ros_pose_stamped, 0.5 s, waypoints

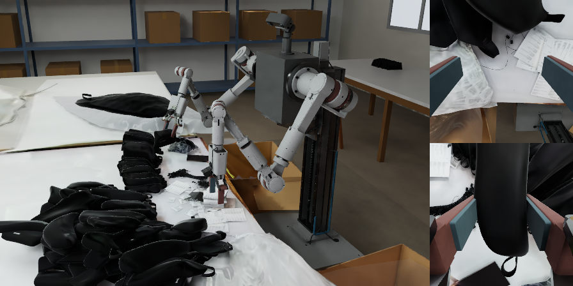R 468 -300 196, 41 18 -89, 58 -81 10, 46. L 472 397 177, 2 -1 -100, -1 -100 1, 78. Camera 946 1676 884, -32 -88 -34, -94 34 0
right_pose: {position: {x: 0.4683, y: -0.3001, z: 0.1956}, orientation: {x: -0.923, y: -0.308, z: -0.228, w: 0.024}}
right_gripper: {position: 0.0458}
left_pose: {position: {x: 0.4722, y: 0.3966, z: 0.1770}, orientation: {x: 1.000, y: -0.005, z: 0.011, w: 0.006}}
left_gripper: {position: 0.0782}

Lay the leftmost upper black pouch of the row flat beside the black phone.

right_pose: {position: {x: 0.4181, y: -0.3409, z: 0.1457}, orientation: {x: -0.780, y: -0.565, z: -0.270, w: 0.000}}
right_gripper: {position: 0.0320}
left_pose: {position: {x: 0.4721, y: 0.3967, z: 0.1769}, orientation: {x: 1.000, y: -0.005, z: 0.010, w: 0.006}}
